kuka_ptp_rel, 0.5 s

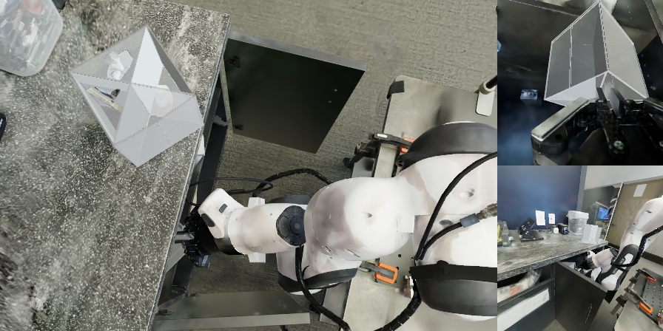R joints 16 73 -3 -96 -8 212 7, 692 197 186, 63 21 -75, -31 95 1, 16. Camera 533 205 1208, 6 -20 -98, -96 -30 0

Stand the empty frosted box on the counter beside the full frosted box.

PTP_REL {A1 -0.33, A2 5.44, A3 0.24, A4 8.15, A5 -0.07, A6 -1.32, A7 0.38}
